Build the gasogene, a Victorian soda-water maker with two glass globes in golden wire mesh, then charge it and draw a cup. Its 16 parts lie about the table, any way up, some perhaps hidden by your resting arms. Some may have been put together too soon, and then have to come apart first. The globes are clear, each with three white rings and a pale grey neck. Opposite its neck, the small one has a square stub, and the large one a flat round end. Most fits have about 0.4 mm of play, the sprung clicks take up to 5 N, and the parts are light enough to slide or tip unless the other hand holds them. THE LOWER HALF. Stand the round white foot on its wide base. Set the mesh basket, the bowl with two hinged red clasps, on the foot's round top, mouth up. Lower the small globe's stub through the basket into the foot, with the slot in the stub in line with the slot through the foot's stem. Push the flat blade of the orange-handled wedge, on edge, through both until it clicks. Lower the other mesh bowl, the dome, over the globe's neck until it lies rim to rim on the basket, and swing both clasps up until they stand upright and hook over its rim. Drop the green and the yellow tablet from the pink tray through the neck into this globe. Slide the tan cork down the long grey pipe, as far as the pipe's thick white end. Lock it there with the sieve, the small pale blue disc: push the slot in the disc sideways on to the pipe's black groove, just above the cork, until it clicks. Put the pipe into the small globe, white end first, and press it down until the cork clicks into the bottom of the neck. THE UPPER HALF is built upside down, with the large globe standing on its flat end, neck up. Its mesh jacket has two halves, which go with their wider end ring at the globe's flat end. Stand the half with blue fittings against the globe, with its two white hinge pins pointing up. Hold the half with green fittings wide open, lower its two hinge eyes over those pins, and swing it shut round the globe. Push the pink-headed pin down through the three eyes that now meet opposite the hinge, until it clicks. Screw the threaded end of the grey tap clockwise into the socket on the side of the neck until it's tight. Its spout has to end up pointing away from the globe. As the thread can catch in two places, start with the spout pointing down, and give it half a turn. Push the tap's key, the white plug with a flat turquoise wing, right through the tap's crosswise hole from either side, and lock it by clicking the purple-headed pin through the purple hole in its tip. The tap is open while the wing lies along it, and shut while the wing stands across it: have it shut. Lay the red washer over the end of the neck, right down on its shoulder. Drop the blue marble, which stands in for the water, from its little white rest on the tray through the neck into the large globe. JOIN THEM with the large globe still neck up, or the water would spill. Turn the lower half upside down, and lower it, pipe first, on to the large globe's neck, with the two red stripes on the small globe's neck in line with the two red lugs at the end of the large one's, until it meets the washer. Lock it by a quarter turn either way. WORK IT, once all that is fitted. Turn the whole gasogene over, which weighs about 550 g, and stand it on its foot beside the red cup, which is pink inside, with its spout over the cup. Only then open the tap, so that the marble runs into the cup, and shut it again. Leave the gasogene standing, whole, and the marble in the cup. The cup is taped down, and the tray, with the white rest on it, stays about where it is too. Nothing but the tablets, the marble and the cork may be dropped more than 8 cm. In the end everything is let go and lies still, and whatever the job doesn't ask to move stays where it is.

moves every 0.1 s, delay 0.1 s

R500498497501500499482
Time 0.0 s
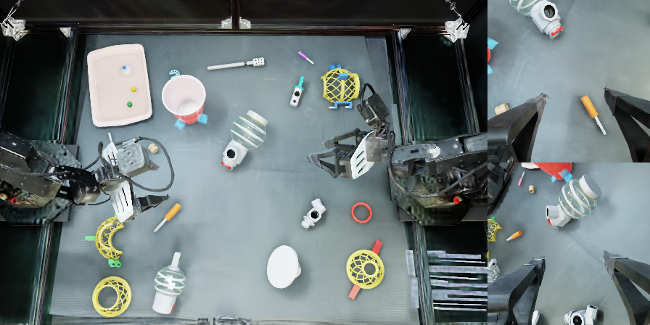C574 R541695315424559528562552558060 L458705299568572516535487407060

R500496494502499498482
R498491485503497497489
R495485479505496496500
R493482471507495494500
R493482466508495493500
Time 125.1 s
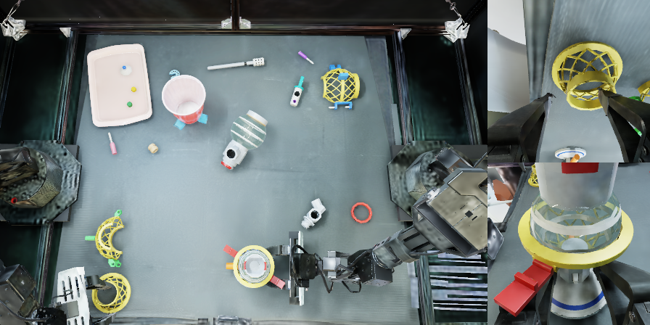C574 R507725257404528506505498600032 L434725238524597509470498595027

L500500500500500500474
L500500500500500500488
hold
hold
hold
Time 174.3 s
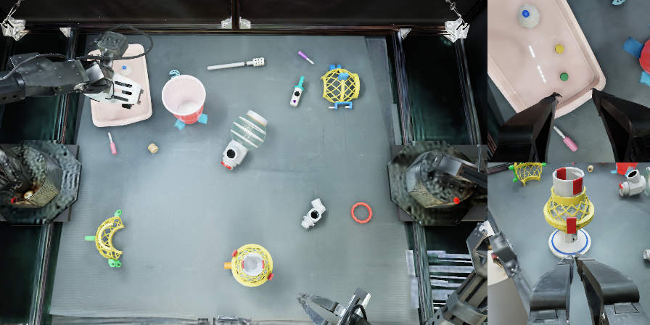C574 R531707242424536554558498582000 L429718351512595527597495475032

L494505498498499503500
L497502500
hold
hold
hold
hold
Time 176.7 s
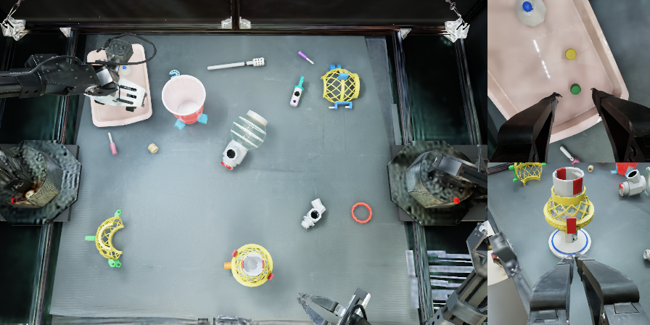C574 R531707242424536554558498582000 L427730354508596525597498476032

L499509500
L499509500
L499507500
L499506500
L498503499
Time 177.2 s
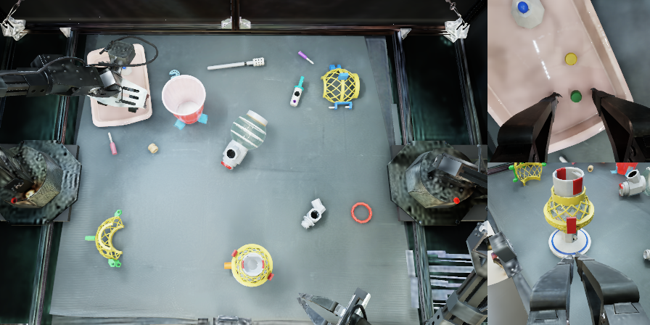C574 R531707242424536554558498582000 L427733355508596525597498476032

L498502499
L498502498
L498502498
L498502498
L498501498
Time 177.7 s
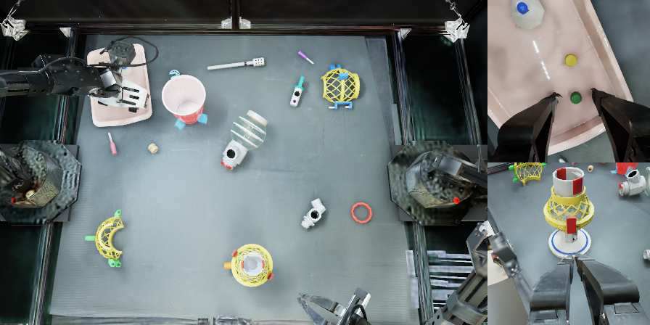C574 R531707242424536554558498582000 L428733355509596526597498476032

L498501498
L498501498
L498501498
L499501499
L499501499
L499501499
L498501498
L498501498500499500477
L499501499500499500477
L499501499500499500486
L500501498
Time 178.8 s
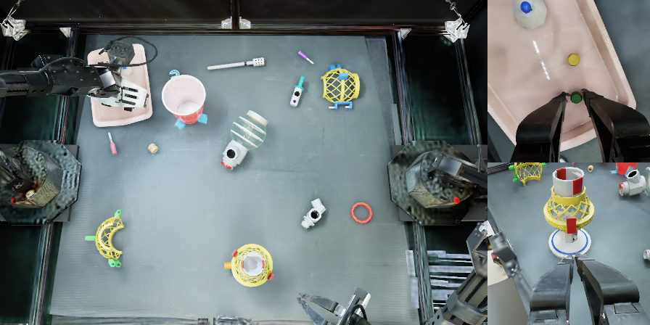C574 R531707242424536554558498582000 L427733355508596526597498477012

L500501498
hold
L500501498
L500501498
L500501498
L500501498
L500501498
L500501498
L500501498
L500501498
L500501498
L500501498
L500501498
L500501498
L500501498
L500501498
L500501498
L500495498
L500488498
L500479499
L502471501
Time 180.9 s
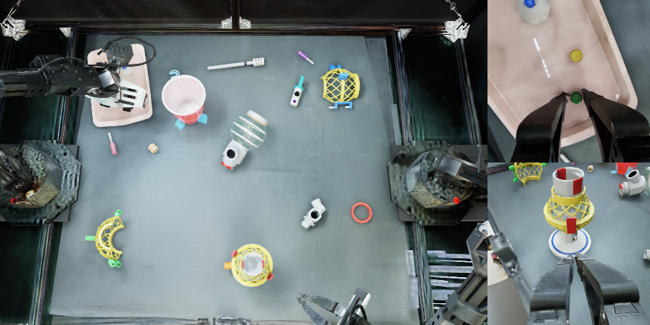C574 R531707242424536554558498582000 L426732354507597524598499478012

L505470503
L506472504
L506481504
L507487505502500498500
L507491504
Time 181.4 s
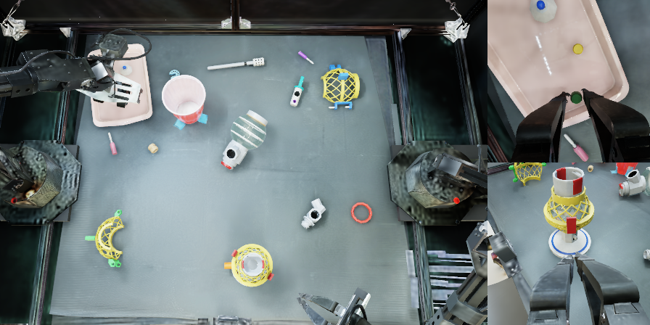C574 R531707242424536554558498582000 L425725353506597524598499478012

L507492505502501498500
L507493504502501498500
L507492504502501497500
L505494503
L503496502
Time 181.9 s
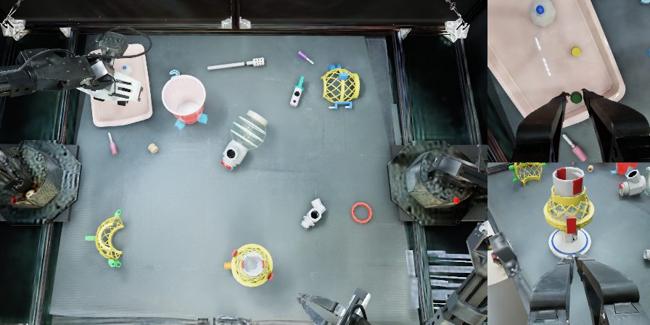C574 R531707242424536554558498582000 L426723354507597525598498478012

L502498501
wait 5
L504499494500502500500
L508497489500505500500
L516494479500509500500
L521491471500512499500
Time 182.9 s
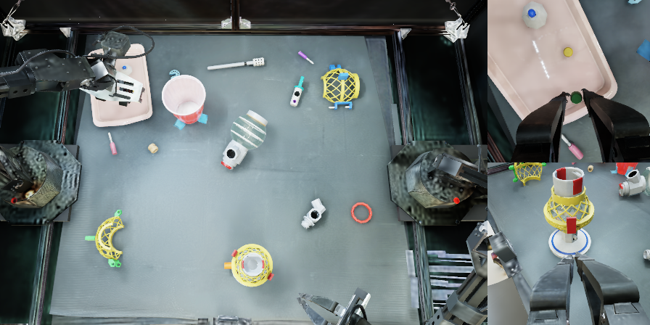C574 R531707242424536554558498582000 L429722352510596525596497473012

L518493474500511499500
L519492474501511499500
L521491472501511500500
L521491472500512500500
L522491471500513500500
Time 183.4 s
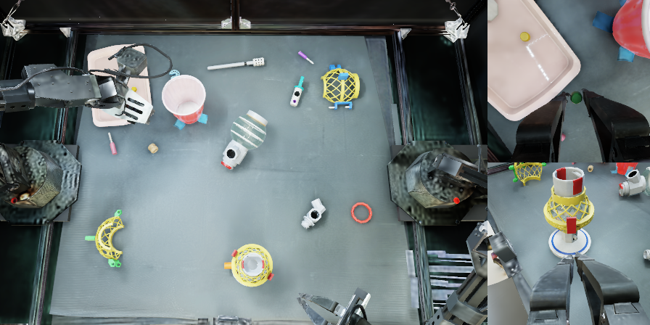C574 R531707242424536554558498582000 L437718341516596524590496457012

L522490471501512499500
L521491473501512499500
L522491472501512499500
L523491471500513500500
L521492472500512500500
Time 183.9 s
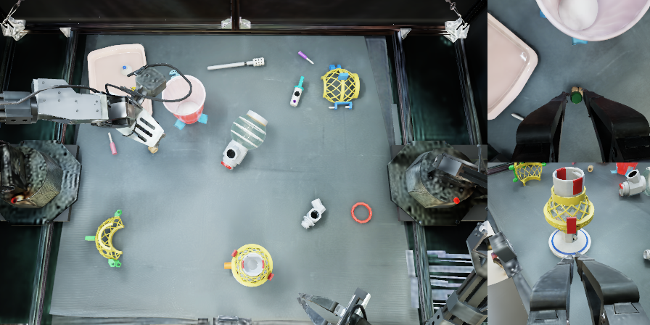C574 R531707242424536554558498582000 L448713329522595521579495439012

L521493471500512500500
L522493469501513500500
L521494472501512501500
L521494471501513501500
L523493470501513500500
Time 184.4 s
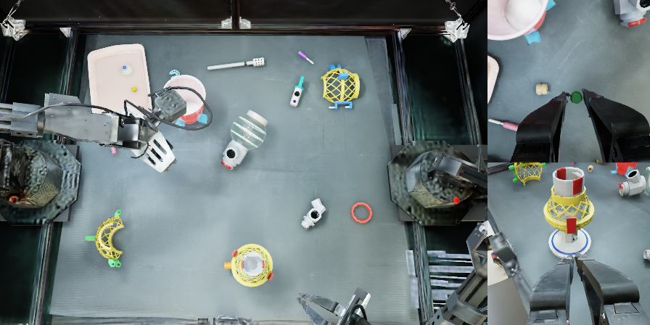C574 R531707242424536554558498582000 L457709317527595517566495425012

L521494472501512500500
L521493470501513500500
L522493469500513501500
L521494471500512501500
L522493471501512500500
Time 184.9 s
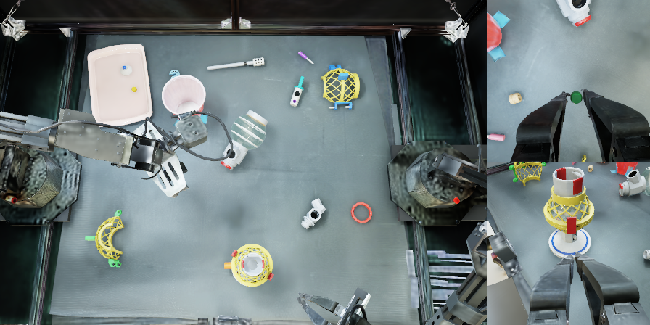C574 R531707242424536554558498582000 L467705305530595512550495414012

L523492470501513500500
L521493472501512500500
L521493470501513500500
L523493469501513500500
L521493471500512500500
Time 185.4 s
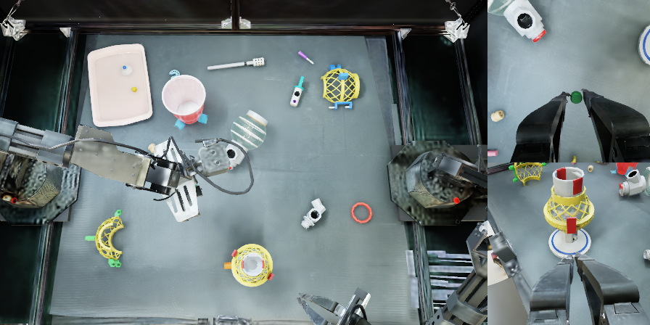C574 R531707242424536554558498582000 L477701293533594507532496405012

L521493470500512500500
L523492469501513500500
L521492471501512499500
L521491469500512499500
L523490468500513499500
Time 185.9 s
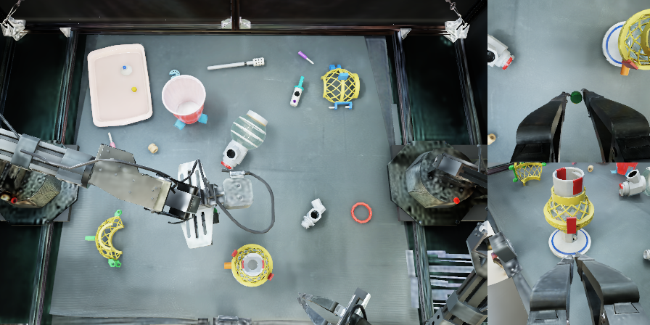C574 R531707242424536554558498582000 L487698282535594501513496401012

L521492471500512500500
L521491470500512499500
L522490469500512499500
L520490471500511499500
L517491474500510500500
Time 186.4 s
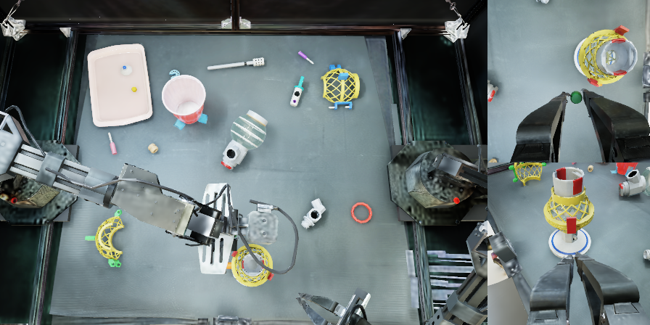C574 R531707242424536554558498582000 L497694270535593495494497400012

L514492478500509500500
L513493481500507499500
L510495484500505499500
L508494486500505499500
L506495489500504499500
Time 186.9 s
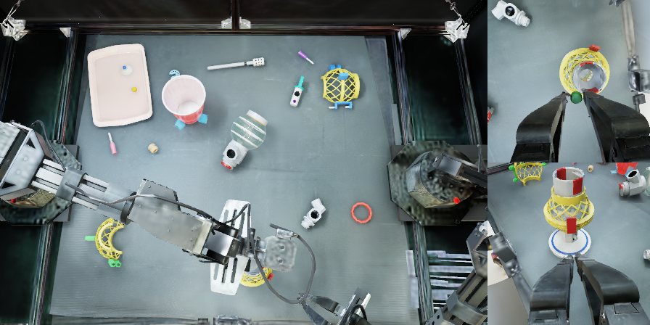C574 R531707242424536554558498582000 L503692263535593491483497401012

L505495491500503500500
L505495491500503500500
L505495491500503499500
L505495490499503499500
L504496491
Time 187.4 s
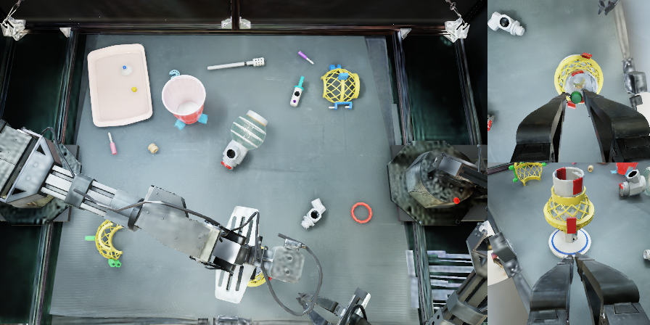C574 R531707242424536554558498582000 L505691260534593490479498402012

L502496494
L501496496
L500496497
L499497497
L499497497
L500496497
L500497498
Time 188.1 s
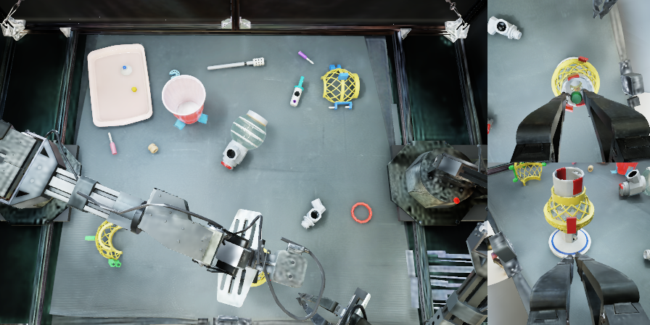C574 R531707242424536554558498582000 L506691259534593490478497402012

L500498499
hold
hold
L499503499
L499507499
L499508499
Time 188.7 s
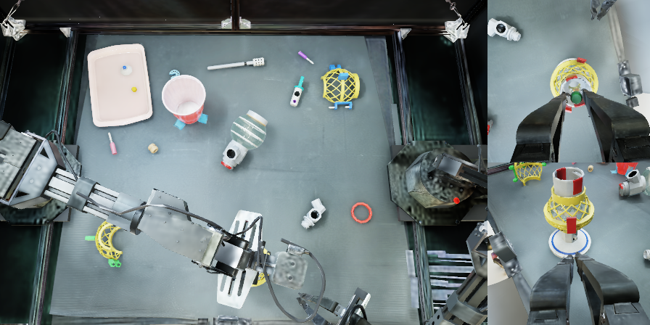C574 R531707242424536554558498582000 L506691259535593489478497403012

L498509501
L497511502
L497512501
L497512501
L497511501
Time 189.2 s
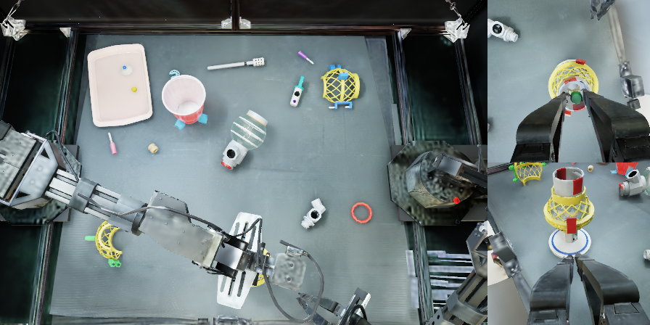C574 R531707242424536554558498582000 L506694258535593489477497403012

L498510501
L498508502
L498507503
L497507503501500502515
L497506503501500502515
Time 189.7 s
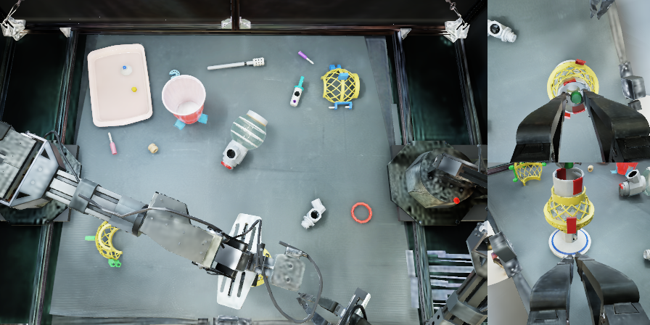C574 R531707242424536554558498582000 L506695258536593488477497403016

L497506503501499502509
L498506502
L498505502
L499504502
L499503501
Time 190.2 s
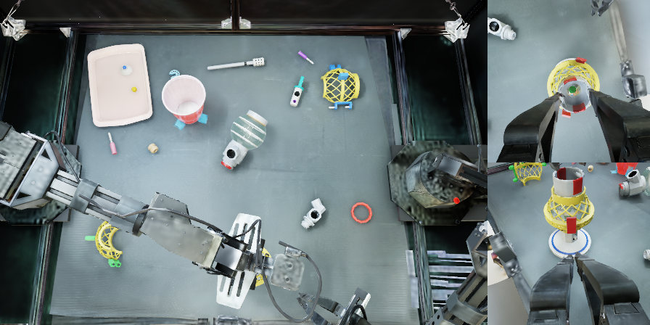C574 R531707242424536554558498582000 L506696258535593489477497403025

hold
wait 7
L499496501
L497493503
L490490510500496500500
L485487516500494500500
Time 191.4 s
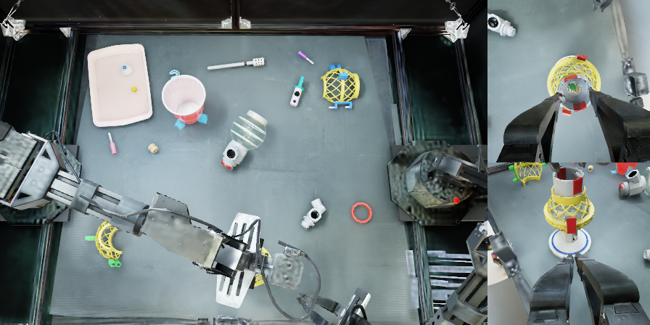C574 R531707242424536554558498582000 L504697259532594491479497402025

L481487525499490499508
L479491533499487498508
L487493527499490498500
L487496529499490498500
L483499531499489499500
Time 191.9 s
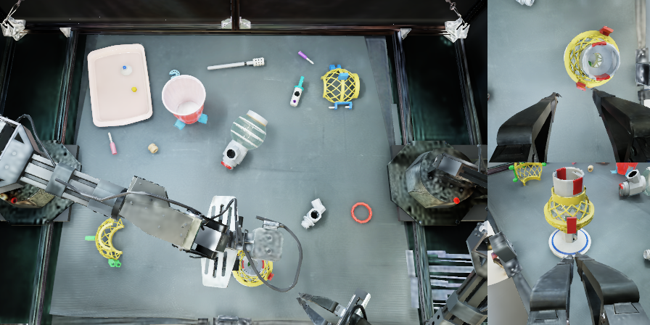C574 R531707242424536554558498582000 L496697268533594495493497400033

L485498528499490499500
L485499530500489498500
L482501533500487499500
L483501530500489499500
L482502532499489499500
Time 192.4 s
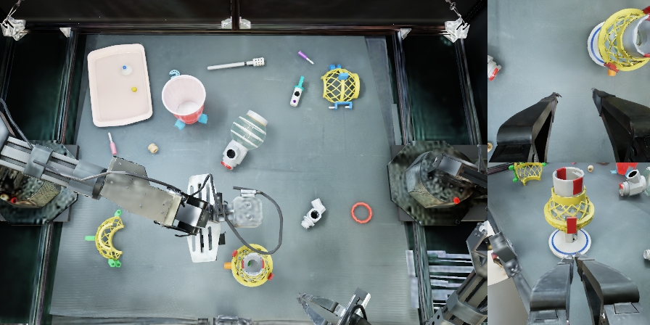C574 R531707242424536554558498582000 L487699279532595500510497401033

L481503534499487499500
L483502530499489499500
L483502531500488499500
L480504533500488500500
L482504530500489500500
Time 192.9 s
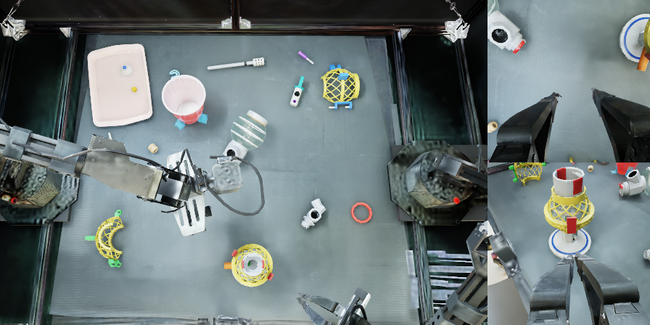C574 R531707242424536554558498582000 L479702291532595505527496404033

L482505532500488500500
L480506534500487500500
L482505531500489500500
L482505532500488500500
L480507533500487500500
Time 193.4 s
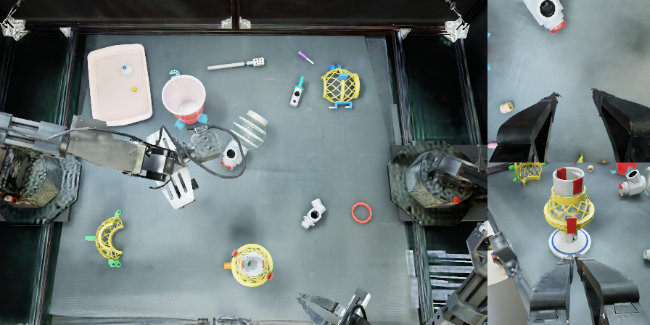C574 R531707242424536554558498582000 L469705304529595510545495411033

L482506530500489500500
L481506531500489500500
L479507532500487500500
L481507530500488500500
L481508531500488501500
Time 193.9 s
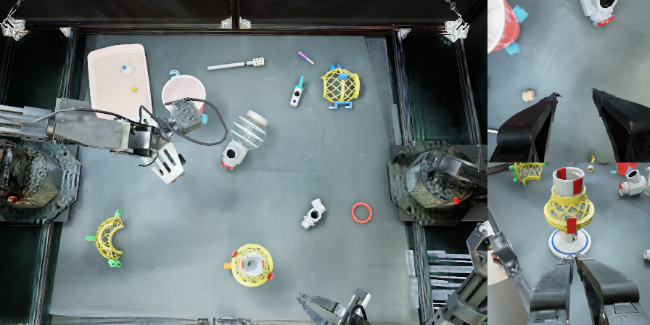C574 R531707242424536554558498582000 L460708316527595515561495421033

L479509533500488501500
L481508529500489501500
L480508530500488501500
L478508532500487501500
L480508529500488501500
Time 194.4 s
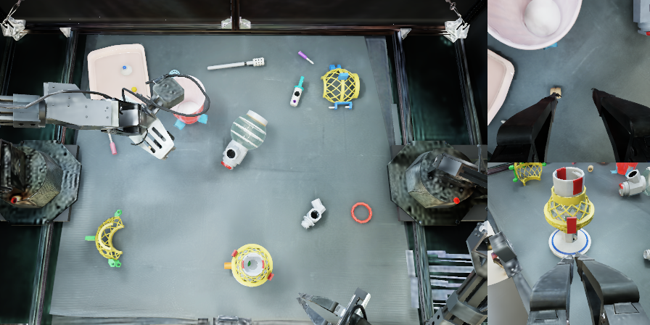C574 R531707242424536554558498582000 L453711326523596518573495432033

L480508530500488501500
L479509531499487501500
L482508527500489501500
L480509528500489501500
L478509530499488501500
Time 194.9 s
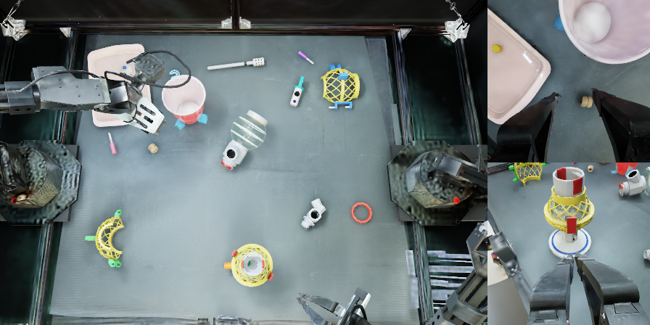C574 R531707242424536554558498582000 L445714338519596522584496446033

L481507527499490501500
L480508528499489501500
L480510528500489502500
L480510526500490502500
L482510523499491502500
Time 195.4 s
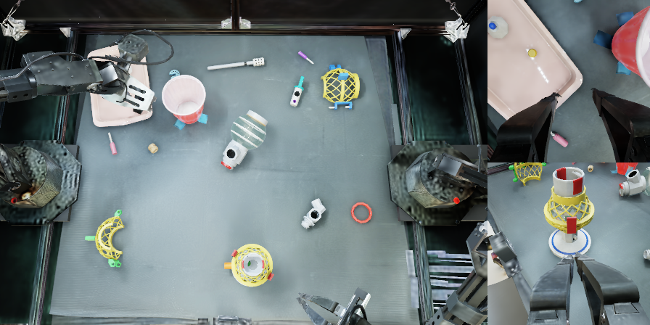C574 R531707242424536554558498582000 L436716350515596525593496462033

L484510519499492502500
L486509517499493502500
L488509514499494502500
L490508512499495502500
L492506510499497502500
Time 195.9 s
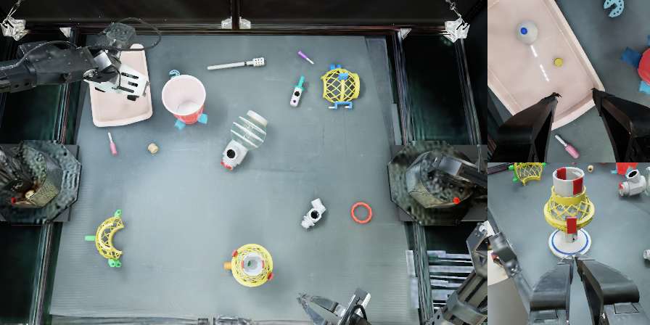C574 R531707242424536554558498582000 L431718356512596526596496471033

L494505509499497501500
L495504509
L495504509500497501500
L495504509499497501500
L496504508
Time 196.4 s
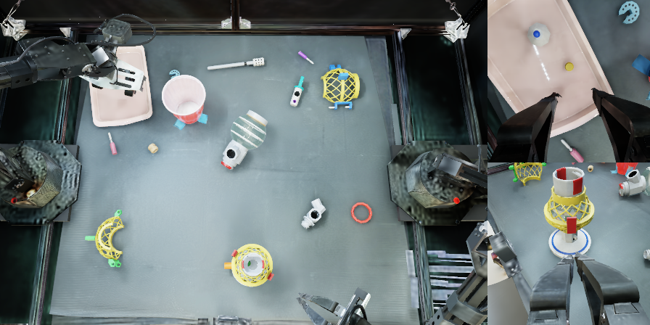C574 R531707242424536554558498582000 L429719359509596525597497476033

L497503507
L500502505
L501501504
L501501504
L501501504
L501501504
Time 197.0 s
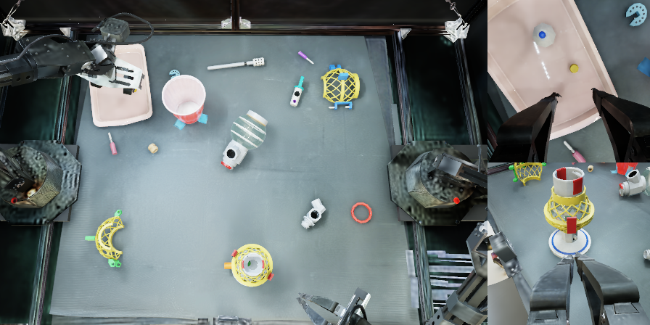C574 R531707242424536554558498582000 L428720360509596525597497477033

L501500503
hold
hold
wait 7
L500504501
L500507501
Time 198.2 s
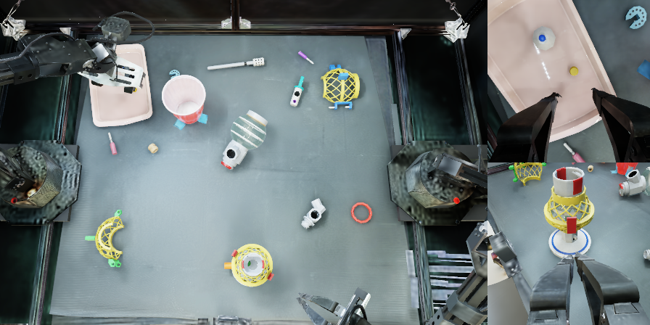C574 R531707242424536554558498582000 L428720361509597525597497477033

L502513504501500500500
L502518505
L501522504
L500521503
L498517500
